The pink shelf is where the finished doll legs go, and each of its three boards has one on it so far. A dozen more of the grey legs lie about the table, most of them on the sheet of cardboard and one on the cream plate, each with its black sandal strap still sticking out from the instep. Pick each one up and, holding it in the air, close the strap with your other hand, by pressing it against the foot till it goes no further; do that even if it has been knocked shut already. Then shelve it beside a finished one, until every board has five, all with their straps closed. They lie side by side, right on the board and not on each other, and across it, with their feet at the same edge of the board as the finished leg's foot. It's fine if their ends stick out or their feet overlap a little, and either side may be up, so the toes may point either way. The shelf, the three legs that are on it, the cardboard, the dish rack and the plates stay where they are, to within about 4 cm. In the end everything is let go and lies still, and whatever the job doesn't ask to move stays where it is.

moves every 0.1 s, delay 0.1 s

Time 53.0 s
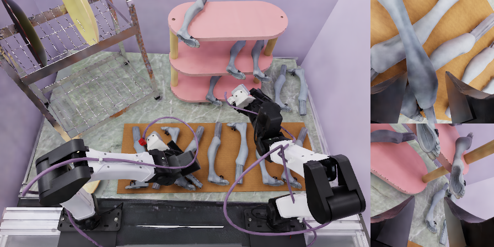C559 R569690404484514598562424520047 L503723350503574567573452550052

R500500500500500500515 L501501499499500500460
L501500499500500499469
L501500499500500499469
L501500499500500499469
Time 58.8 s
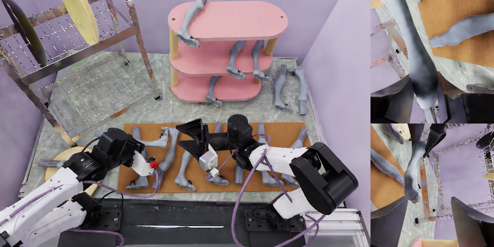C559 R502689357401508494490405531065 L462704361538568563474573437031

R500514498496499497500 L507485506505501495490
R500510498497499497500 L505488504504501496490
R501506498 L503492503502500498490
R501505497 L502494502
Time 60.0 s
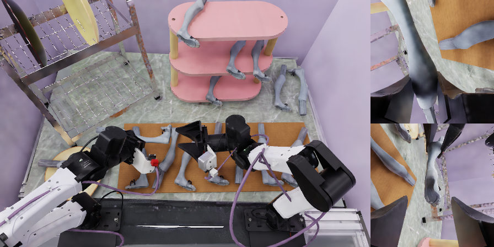C559 R502693357401512494487407535065 L464700363542563566476577441031

hold
hold
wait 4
R494498501503500503500
R488497502505500505500
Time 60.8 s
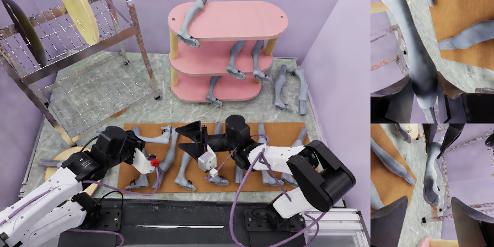C559 R501693356401511493487407534065 L464700363541563565476577441031

R483500502504500505500
R483505504502502503500
R487503506501503502500
R488499508501504502500
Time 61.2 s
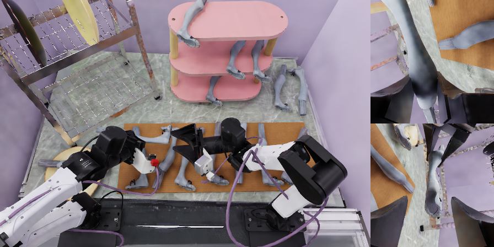C559 R497694354401509490488406531065 L464700363541563565476577441031

R489498509501504502500
R488499509500504501500
R491500509500503501500
R491500508499503501500
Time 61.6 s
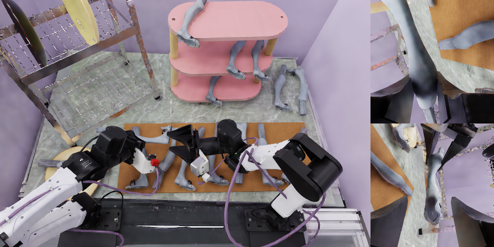C559 R494694354401509490489405530065 L464700363541563565476577441031

R491501508499503501500
R492501508499503501500
R494501508
R497500509500503501500
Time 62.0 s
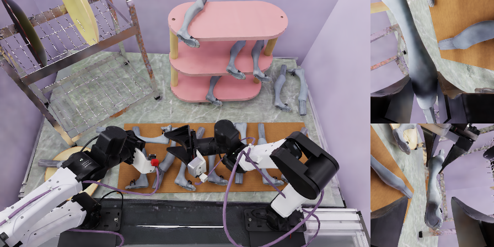C559 R492695353401509489489405530065 L464700363541563565476577441031

R497500508500503501500
R497500508499503501500
R497500508499503500460
R497500508499503500460
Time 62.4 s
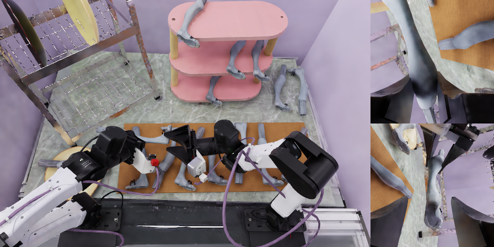C559 R492695353401508489489405530059 L464700363541563565476577441031

R497500508499503500460
R498502507499503500472
R499504505499502500477
R500503504499502499481
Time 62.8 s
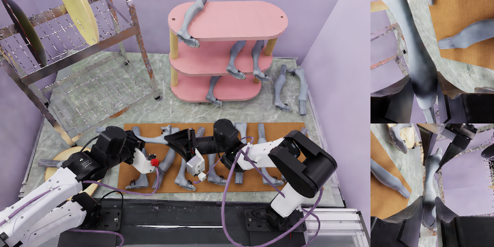C559 R492694355401507490490405529019 L463700363541564566476577441031

R501502503498502499482
R501502503499502499482
R501502503
R501502503
R501502503
R501502502
R501502501
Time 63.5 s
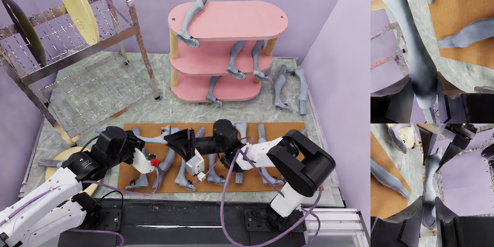C559 R491694355401507490490405529018 L463701363540564566476577440031

R500502501
R500502501
R501502501
hold
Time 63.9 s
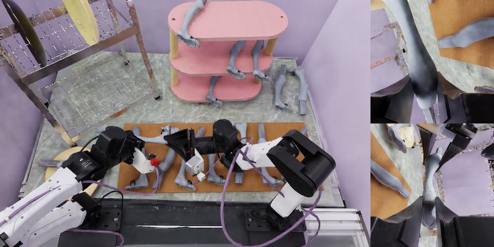C559 R491694355401507491490405530018 L463701363540564566476577440031

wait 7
L501499500501501499540
L501499500501501499540
L505502494495503498538
R499492496503497503490 L504509488488504500505
R498487494505496505490 L507512483481505501500
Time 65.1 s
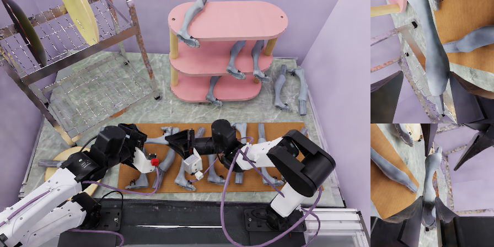C559 R492698357401512495487407535018 L466699363545561565478578442070

R498486494505496505490 L509510481476506501500
R498486494505496505490 L510509481474506500500
R498487495505496505490 L508512480472506500500
R498489496505497504490 L506515480471505501500
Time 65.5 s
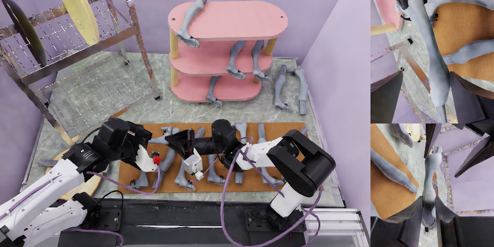C559 R492698356401511494487407534018 L472697361553568551474570434071

R499492497504498503490 L506514480471505501500
R499496498 L507513481471505501500
R500498499 L507514481471506500500
L506515482471506500500
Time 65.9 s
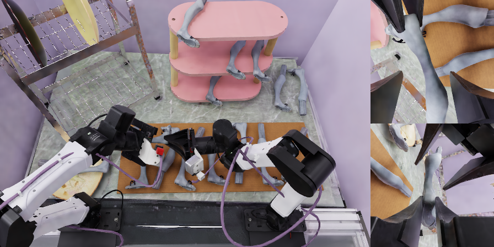C559 R491695355401508492490406531018 L477698359558575531470556423071

L506515482471507501500
L506514483471507501500
L506513484472508501500
L501512483477506502500
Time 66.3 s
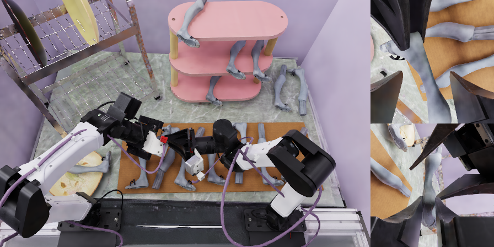C559 R491695355401508492490405530018 L482700359562577511466539415071

L499511483480505502500
L497510483482504503500
L497509487482503503500
R500502501 L495509488484502503500
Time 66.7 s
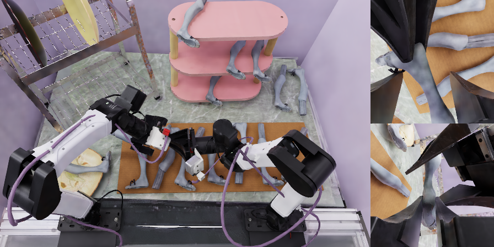C559 R491695355401508492490405530018 L486701359564577498462529412071

R500502501 L495509488485502503500
R500502501 L494508488487501503500
L495507489488501504500
L494507488489501504500
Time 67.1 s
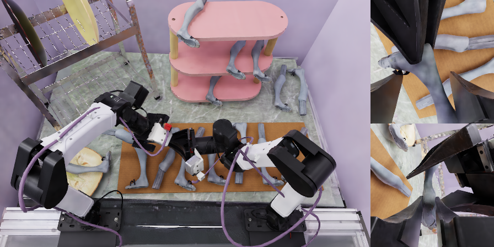C559 R491695355401508492490405530018 L487703361564576493461525411071

L492506486490500504500
L490506485490500504500
L490506485490500504500
L490506485491500505500
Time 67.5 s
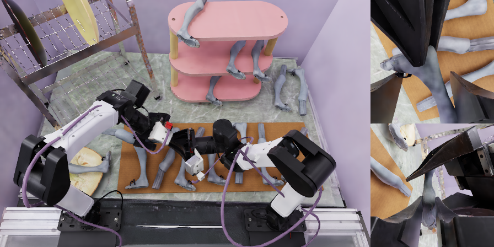C559 R491695355401508492490405530018 L488703361565576492460524411071

L489506486491499505500
L490506487491499505500
L491505488492499504500
L492505488493500504500
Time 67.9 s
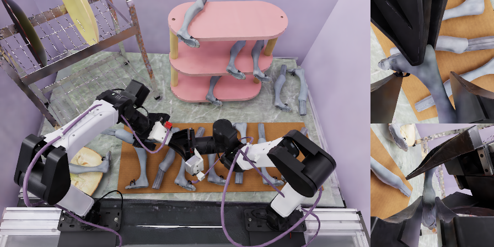C559 R491695355401508492490405530018 L487703361564576490460522411072

L494504489495500503500
L496503491496500502500
R501500502 L497503493497500502500
R501500503 L498502494497500502500
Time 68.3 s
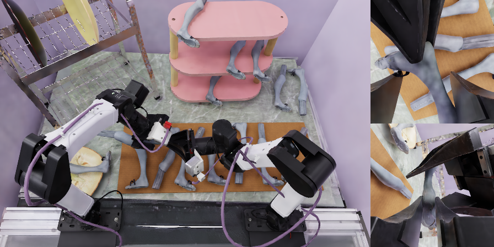C559 R491695354401508490489405530018 L486703360563577488460518410072

R501500503 L498502495
R501500503 L498502495
R501500504 L498502497
R501500504 L498502497
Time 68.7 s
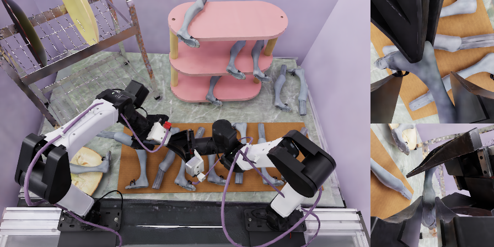C559 R491695354401508489489405531018 L485704359562577487460517410072

R501500504 L498502497
R501500504 L498502497
R501500504 L498502497
R501500504 L498502498
R501500504 L498502498
R501500504 L498502498
R501500503 L498501498
R501500503 L498501498
R501500503 L496501500
R501500503 L495501502
R501500503 L494500504
R501499503 L494501502
R499499496 L499499507505501497500
R497500488499494500490 L502497512508501496500
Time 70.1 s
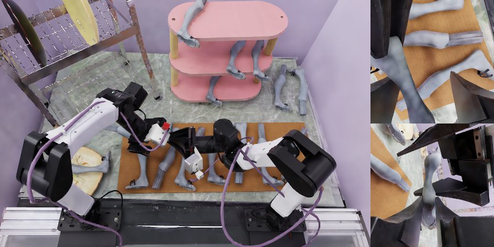C559 R492695358400509496491405531018 L482705356559579481461508408072

R497500489499494500490 L504497512508501496500
R497500489499494500490 L504497512508501495500
R497500490499494500490 L505497512508501495500
R497500491499495500490 L505497513509501495500
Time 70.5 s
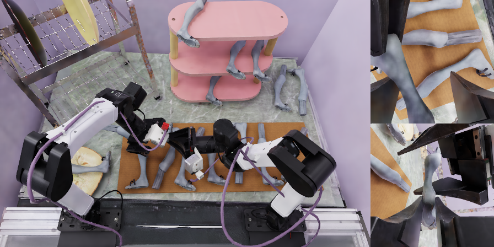C559 R492695357400509496490405531018 L481706355558579481461506408072

R498500493499496500490 L507496514510502495500
R498500495 L508494516510501494500
R499500497 L508493517510501494500
L508493516509501495500
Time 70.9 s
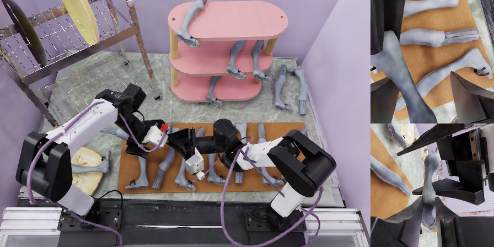C559 R492695356401508493490405531018 L481706355558579480460507409072

L507495512507500496500
L506497508504500497500
L504498505502500498500
L503499502
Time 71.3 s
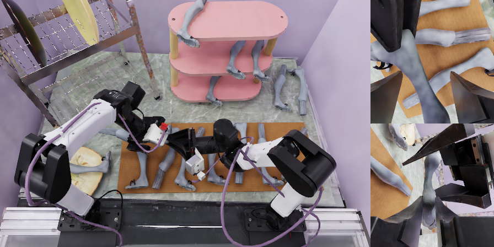C559 R492695356401508492490405531018 L482705358561578485460514409072

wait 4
L503502502
L505504505
L508504503
L510503502
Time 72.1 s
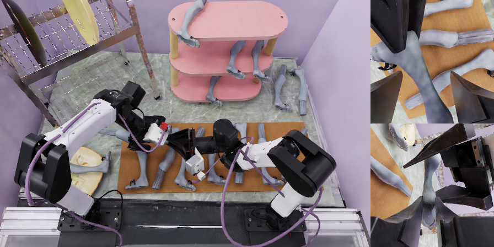C559 R492695356401508492490406531018 L483705359561578486460515410072

L512501500
L510500499
L509501499
R500498501 L510501499
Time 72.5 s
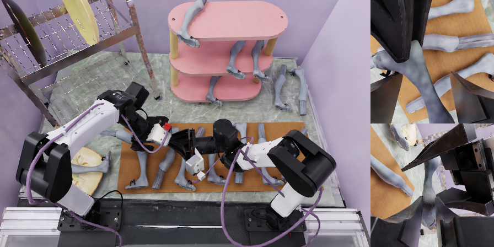C559 R492696355401509492489406532018 L485706358562577485460515410072

R499497501 L510501498
R499496502 L509501499
R499494502503500502490 L507501499
R499493502504500503490 L505501499
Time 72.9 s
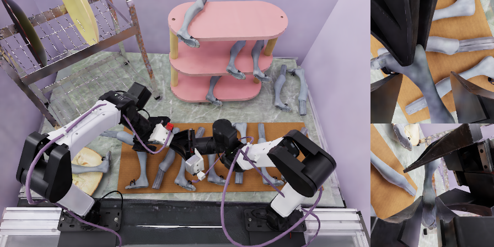C559 R492697355401510492488407534018 L487706358562578486461515409072

R499494502504500502490 L503501499
R499495502503500502490 L502501500
R499495502503500502490 L502501500
R499496501502500502490 L502501500
